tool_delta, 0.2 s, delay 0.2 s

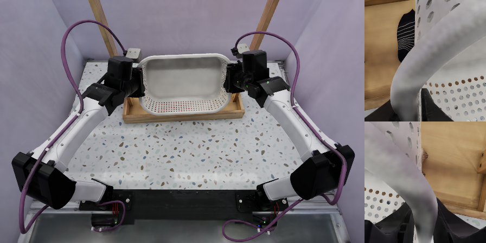R 180 621 511, -25 61 75, 96 9 25, 13. L -156 620 493, 17 58 79, 98 -10 -15, 14. Camera 859, 0 88 48, 100 0 0

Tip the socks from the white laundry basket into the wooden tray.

R399482438503441514487 L401518434498440486486
